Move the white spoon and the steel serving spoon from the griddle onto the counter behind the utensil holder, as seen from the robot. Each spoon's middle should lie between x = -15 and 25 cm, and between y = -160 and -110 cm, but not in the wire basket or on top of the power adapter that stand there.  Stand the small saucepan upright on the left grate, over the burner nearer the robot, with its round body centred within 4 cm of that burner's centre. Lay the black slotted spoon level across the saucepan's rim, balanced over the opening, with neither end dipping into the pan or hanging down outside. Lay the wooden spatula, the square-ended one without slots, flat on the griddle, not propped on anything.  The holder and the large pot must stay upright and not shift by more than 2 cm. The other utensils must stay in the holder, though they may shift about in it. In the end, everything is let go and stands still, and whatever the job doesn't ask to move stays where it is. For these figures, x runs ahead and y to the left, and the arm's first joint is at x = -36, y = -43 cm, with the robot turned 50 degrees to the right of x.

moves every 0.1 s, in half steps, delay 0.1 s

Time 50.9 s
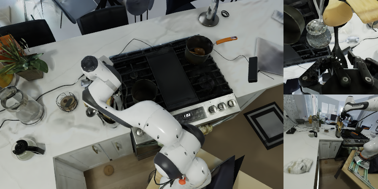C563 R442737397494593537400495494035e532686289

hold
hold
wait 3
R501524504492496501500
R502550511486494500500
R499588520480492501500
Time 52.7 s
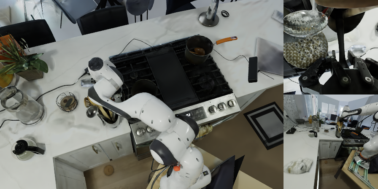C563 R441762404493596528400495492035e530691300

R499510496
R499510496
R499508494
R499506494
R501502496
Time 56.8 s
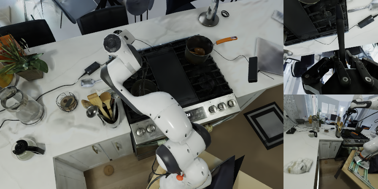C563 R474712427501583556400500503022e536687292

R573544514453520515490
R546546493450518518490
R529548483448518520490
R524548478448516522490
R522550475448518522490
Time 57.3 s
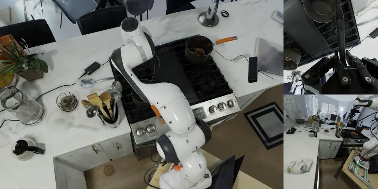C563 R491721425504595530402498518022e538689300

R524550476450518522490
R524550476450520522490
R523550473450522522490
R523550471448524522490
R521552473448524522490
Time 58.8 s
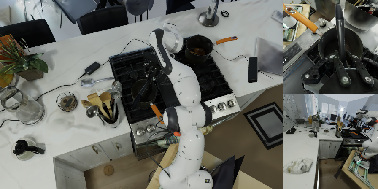C563 R509763408468578446414500552022e549710330

R479548503495506505490
R482530501499504504490
R484522501
R486514502
R486508500
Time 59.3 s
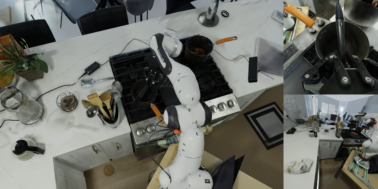C563 R509772408466575443416502554022e550712332

R486504500
R486502502
R486502502
R486502502
R488502500
R492502499
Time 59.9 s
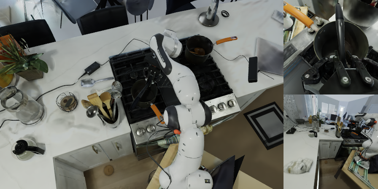C563 R507772408464575444416501554022e549712332

hold
hold
hold
hold
hold
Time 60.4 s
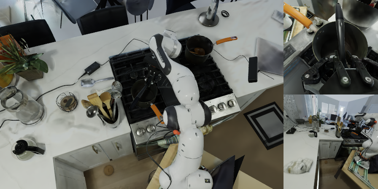C563 R507773408464575444416500554022e549712332

hold
hold
R499500504500500500525
R499500506500500500525
R499498506500500500525
R499496506500500500516
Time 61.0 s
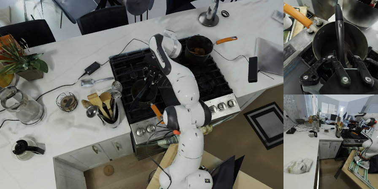C563 R507773408464575444416500554037e549711331

R499470504
R499444504
R499406496507494497500
R498378489511490494500
R493384483522482487500
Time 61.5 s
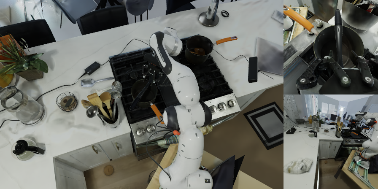C563 R506765408464575445415498552047e548710330

R487402478529476483500
R490424474536472478500
R495440471538468476500
R495450467540468476500
R496454463542470477500
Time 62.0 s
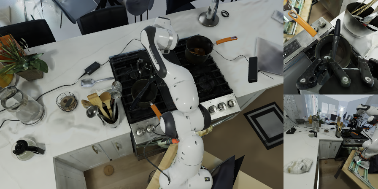C563 R502746404476587457408494539047e544701321

R495456457542470479523
R494458450544470479523
R491462444546472481522
R488464439547472483510
R484468435549474484500
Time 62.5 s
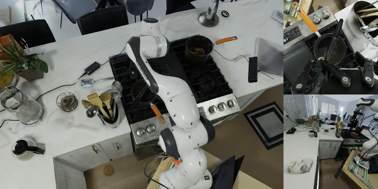C563 R496736397489597480402493520070e541689300

R483470430549474486500
R481470428551476486500
R480470428551476486500
R475472431553476486500
R468474434553476486500
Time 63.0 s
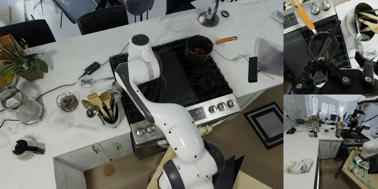C563 R488728384492599508400491502070e543683272

R457478440553478486500
R450480447553478486500
R436484455553480486500
R427486462555480487500
R412492467555482487500
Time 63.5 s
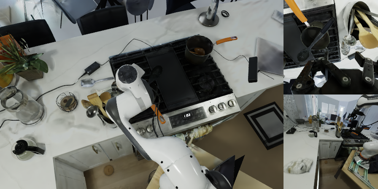C563 R476724373491592538401496486070e545685248

R401494472555486487500
R387500475555488487500
R377502482555490489500
R370502489557490489500
R369502497557492489500
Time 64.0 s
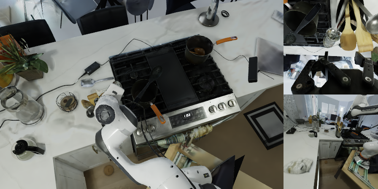C563 R455727367490575565404508475070e542688237

R378498500552492490500
R388494502548494492500
R413486502539496494500
R429478502533498495500
R453468504525500498500
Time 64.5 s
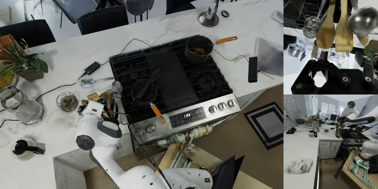C563 R435732365488557581406520472070e531692234

R467460505518500501500
R477458504514502502500
R479458503512502502500
R479460503510500502500
R479460503510500502500
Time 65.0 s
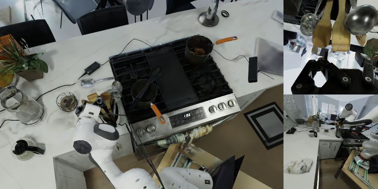C563 R432732366488552584406522473070e527694233

R481468503508502501500
R488480502
R496492501
hold
R504502499
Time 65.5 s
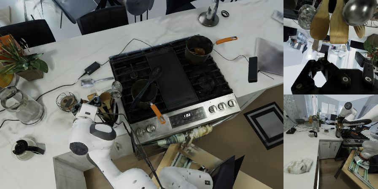C563 R429728366488549586406522474070e526694233

R504502499
hold
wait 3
R499516518
R497532540500498502500
R496548558
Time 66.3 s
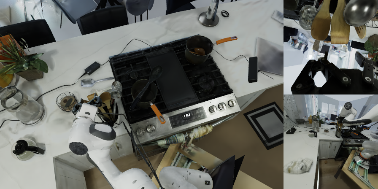C563 R430728367489549587406523475070e525694233

R493562570
R493564554495494503500
R492562533493494503500
R492550513493492505500
R490542500493492505500
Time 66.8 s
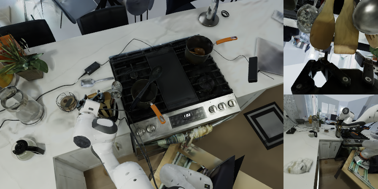C563 R431736376491547588406525478070e519696236

R488530498493492505500
R490522500493492505500
R488514500495494505500
R488512502495494505500
R488512502495494505500
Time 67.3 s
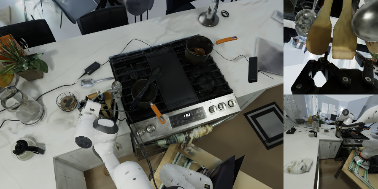C563 R432739376491548587406524477070e518696236

R488512502495494505500
R491512503495494503500
R493512503495496503500
R495508503
R496504501
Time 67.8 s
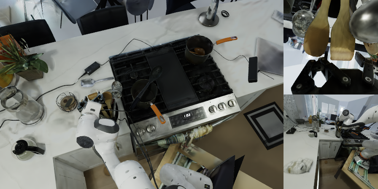C563 R431741376488548587406523475070e518695237

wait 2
R498496498
R498494498
R498494498
R498494498
R500496498
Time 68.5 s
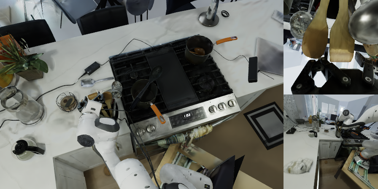C563 R430741376487549586406521474070e519694239

hold
hold
hold
R502498498500500498460
R502498498500500498460
R502500498500500498460
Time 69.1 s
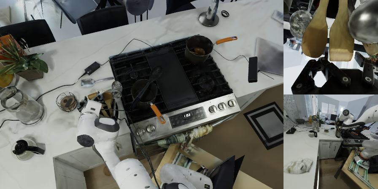C563 R430741376487549586406521473064e519694239

R502500498500500498460
R502500498500500498460
R502500498500500498460
hold
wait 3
R492466511
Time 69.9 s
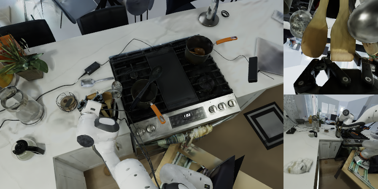C563 R430741376487549586406522473058e519694239

R480434521
R462384536
R445350552
R449328552492492509490
R455320549488486514490
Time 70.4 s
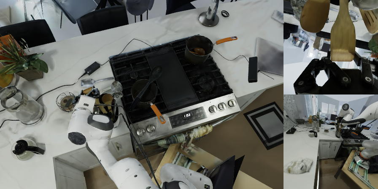C563 R426724378490546588406526476058e520693241

R483322528482478523490
R507328505479470531490
R538344490474466532490
R556360481473466530490
R591414503468472519490
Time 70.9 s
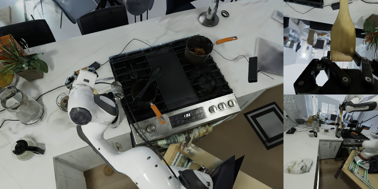C563 R430688382474549583407512464058e529687249

R615460525466480511490
R634506550465486502490
R640532562468492497490
R641544568469494493490
R637550569469494493490
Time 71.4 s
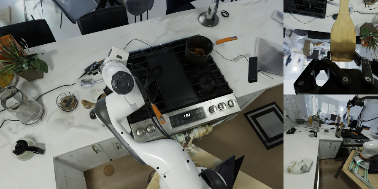C563 R458682388468564570410503456058e542684251

R632554574470494495490
R627552580470494495490
R621554591472494495490
R618556598472494495490
R614562610474496498490
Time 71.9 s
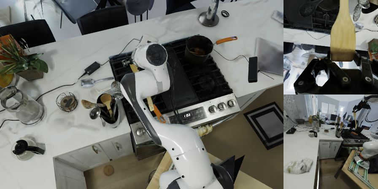C563 R490693400475579556411503455058e545683258

R612566618476496498490
R607570625478498498490
R604574629478498498490
R602576632480498499490
R601578636480498499490
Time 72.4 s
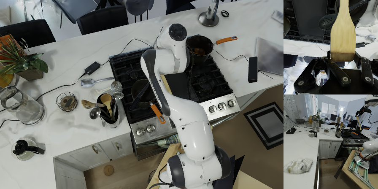C563 R515709418481589542411502455058e546683276

R603580639482498497490
R605580639482498497490
R605586639483500495490
R602592641483500495490
R591610637483500493490
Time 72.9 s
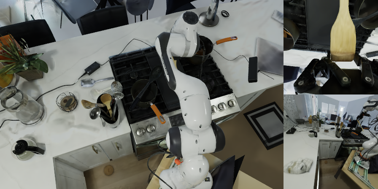C563 R536726438486595528411500455058e548689302

R579626635483500493490
R554644625485500493490
R535656617487500494490
R513666604489500494490
R499670591489502494490
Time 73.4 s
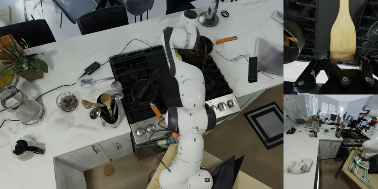C563 R548753457491598515410499456058e551708328

R489662579493502495490
R486652571495504495490
R488628559
R494608550
R499596544504506501490
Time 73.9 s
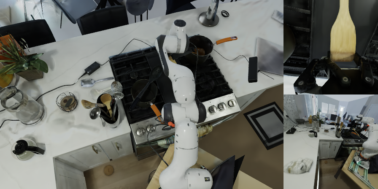C563 R545784467495600507411499455058e549729343

R499588540506506501490e502560523
R500576536506506501490
R500570536508506501490
R501556533508506503490
R501542531508506503490
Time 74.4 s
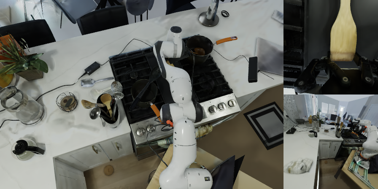C563 R544799470496600506411499455059e548737346

R502528527508506503490
R502516525508506503490
R502510525508506503490
R502508523508506503490
R502508523508506503490
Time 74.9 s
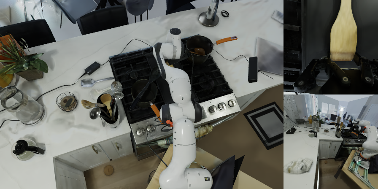C563 R544802470496600506411499455059e548739346

R502508523508506503490
R503508519506504503490
R502508512
R503504509
R503500505
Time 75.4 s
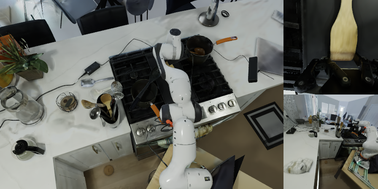C563 R544803473496600509410500457058e548740347

hold
hold
hold
hold
hold
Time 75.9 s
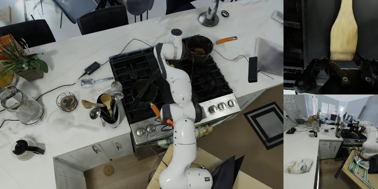C563 R545803474495599509410500457058e549741347

hold
R500500500500500500524
R501498504500500502524
R501496504500500502524e503534509
R501494504500500502518
R501476496498500502506
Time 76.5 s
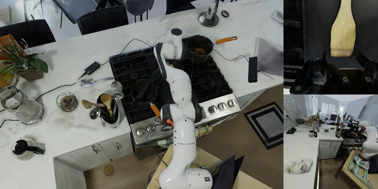C563 R545802474495599510410500457079e549742347

R502454488
R504418476e502452486
R505392468e502430478
R511378445494500499500
R517368424490500498500
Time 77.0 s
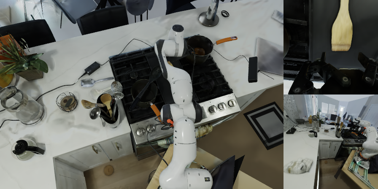C563 R546792474495599511410500457083e550741347

R525376399486500498500
R532386382483500495500
R538400368481498495500
R539408363479498494500
R535426372481498495500
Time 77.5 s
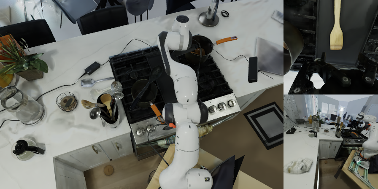C563 R549769462497600508409501458083e550722339

R533440386482498497500
R524466415486496498500
R518486438490496498500
R513500458492496499500
R510506465494498501500
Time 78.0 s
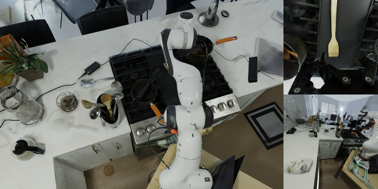C563 R553759450500600502409501458083e550710331

R509504471
R509500473
R508496475
R503500480
R498506486
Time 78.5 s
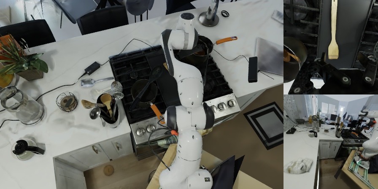C563 R554759447500600500410500457083e550708329

R495510495
R496512501
R495508507
R495502507
R495498507
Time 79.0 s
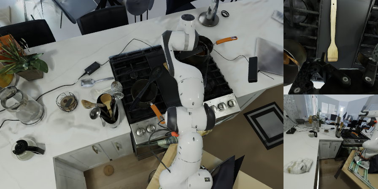C563 R555760445500600499410500457083e550706327

R495498507
R495498505
R497498506
R499498506
R499498506
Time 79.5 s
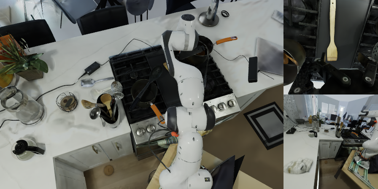C563 R554760445499600499410499457083e550706327

R501500504
R501502504
R502504502
R500504502
R500504502
hold
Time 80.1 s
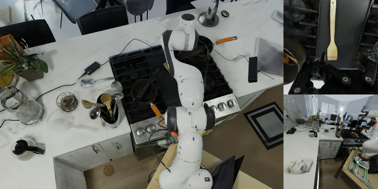C563 R554759446499600500410499457083e550707327

hold
hold
hold
hold
hold
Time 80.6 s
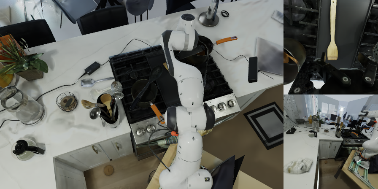C563 R554760446499600500410499457083e550707328

hold
hold
hold
hold
hold
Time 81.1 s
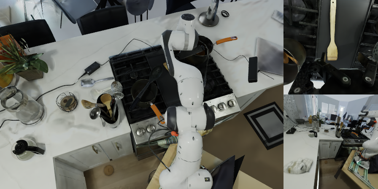C563 R554760446499600500410499457083e550707328

hold
hold
hold
hold
hold
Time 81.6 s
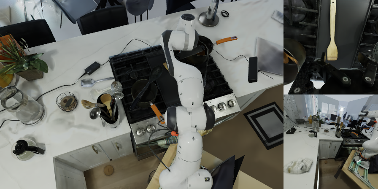C563 R554760446499600500410499457083e550707328

done
